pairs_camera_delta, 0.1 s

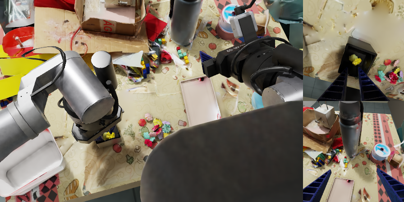R 168 -133 754, -33 -48 81, 91 -38 14, 103. L -117 84 801, 0 36 93, 79 -58 22, 24. Camera 836, 0 -36 -93

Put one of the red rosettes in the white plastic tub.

L: position x=+9 y=-13 z=-16 rotation rx=+0.5 ry=+1.6 rz=+4.7 grip=+8
